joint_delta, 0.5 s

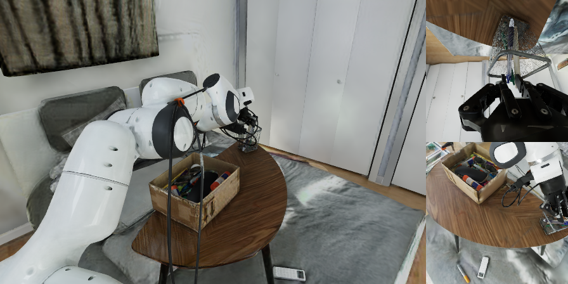R joints 18 43 -13 -70 -16 157 36, 903 133 127, 69 -10 -72, 17 99 3, 26. Camera -49 -351 583, 72 53 -45, 57 -82 -5

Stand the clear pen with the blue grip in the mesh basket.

R498357535411522371451540
